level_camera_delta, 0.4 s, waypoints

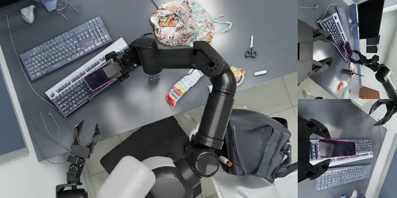R -172 1347 186, -48 87 -9, -51 -19 84, 83. L -270 1337 -67, 23 28 93, 97 0 -24, 58. Camera 1432, 0 100 3, 100 0 0

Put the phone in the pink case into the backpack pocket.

R594460382493528463480 L500500500500500500501
